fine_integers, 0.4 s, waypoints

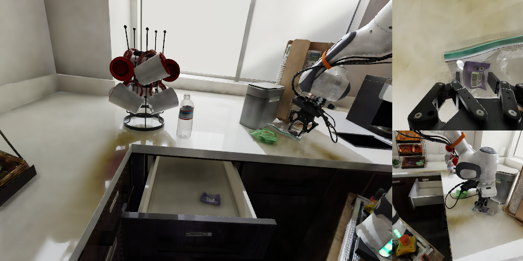R 403 -358 22, 22 0 -98, 97 -15 21, 56. Camera 172 682 369, 60 -69 -41, -71 -69 12
40280,-35817,2177,22639,19534,2483,5567

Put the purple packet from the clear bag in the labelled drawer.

40536,-36661,1680,22327,19532,2215,5508
